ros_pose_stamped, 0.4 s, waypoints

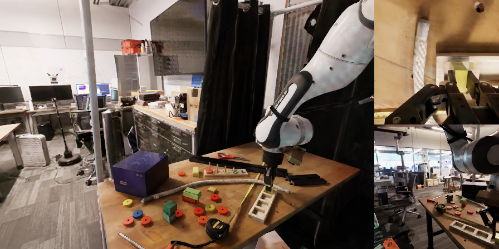R 400 -231 33, 0 0 -100, -18 98 0, 15. Camera 132 481 487, 71 -66 -25, -69 -72 -3
pose: {position: {x: 0.4001, y: -0.2313, z: 0.0330}, orientation: {x: 0.088, y: -0.996, z: -0.001, w: 0.002}}
gripper: {position: 0.0151}

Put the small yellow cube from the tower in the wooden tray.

pose: {position: {x: 0.3999, y: -0.2314, z: 0.0319}, orientation: {x: 0.088, y: -0.996, z: -0.001, w: 0.002}}
gripper: {position: 0.0531}
